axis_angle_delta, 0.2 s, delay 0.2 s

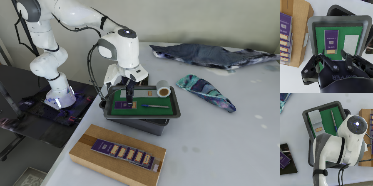R 565 -103 161, -1 2 -100, -29 96 3, 68. Camera 805 -671 714, -25 73 -64, 95 32 0

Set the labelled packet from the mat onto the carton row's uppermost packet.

position: -2.6 -1.2 -0.9; rotation: -0.62 -0.22 0.75 2.4; gripper: 6.7
